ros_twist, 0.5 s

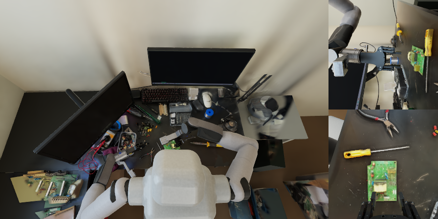R 279 -14 67, -9 27 -96, 95 33 1, 43. L 267 162 113, 44 -90 0, -2 -1 -100, 25. Camera 13 50 1192, 41 0 -91, -2 -100 -1

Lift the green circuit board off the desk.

right_twist: {linear: {x: -0.003, y: 0.002, z: -0.010}, angular: {x: -0.03, y: 0.01, z: 0.06}}
right_gripper: {position: 0.042}
left_twist: {linear: {x: 0.000, y: -0.005, z: -0.001}, angular: {x: 0.02, y: -0.02, z: -0.03}}
left_gripper: {position: 0.024}
